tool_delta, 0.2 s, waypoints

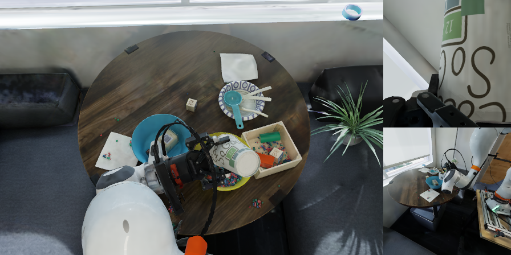R 99 628 254, 95 -24 22, 33 70 -63, 78. Camera 796, 0 89 46, 100 0 0

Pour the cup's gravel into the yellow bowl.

R501501502500500500499
